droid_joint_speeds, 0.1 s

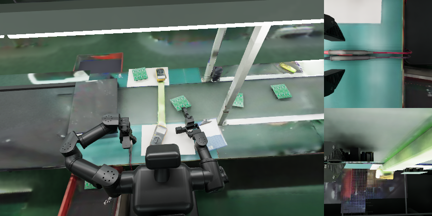R joints -3 -19 10 -94 70 0 14, 623 -204 49, 96 18 -19, 19 3 98, 2. L joints -81 62 -87 -114 -14 -35 -86, 346 220 67, 3 1 -100, -1 100 1, 54. Camera -199 1 1319, 55 -2 -83, -6 -100 -1

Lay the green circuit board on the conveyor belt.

[-0.06, -0.04, 0.02, -0.19, -0.01, 0.09, 0.74, 0.70, 0.00, 0.00, 0.00, 0.00, 0.00, 0.00, 0.00, 0.49]
